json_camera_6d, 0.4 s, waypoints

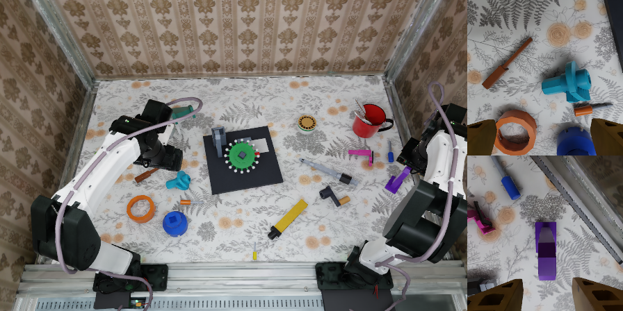R 497 30 917, 19 31 93, 77 54 -33, 34. L -203 18 929, 0 27 96, 99 16 -5, 67. Camera 965, -2 -50 -87
{"right": {"position": [0.497, 0.030, 0.917], "rotation": [0.611, -0.780, 0.134, 0.769, 0.545, -0.334], "gripper": 0.034}, "left": {"position": [-0.203, 0.018, 0.929], "rotation": [0.166, -0.949, 0.268, 0.986, 0.159, -0.047], "gripper": 0.067}}

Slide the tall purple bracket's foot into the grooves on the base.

{"right": {"position": [0.497, 0.030, 0.917], "rotation": [0.612, -0.780, 0.133, 0.769, 0.546, -0.333], "gripper": 0.035}, "left": {"position": [-0.208, 0.020, 0.918], "rotation": [0.176, -0.959, 0.224, 0.983, 0.157, -0.098], "gripper": 0.067}}
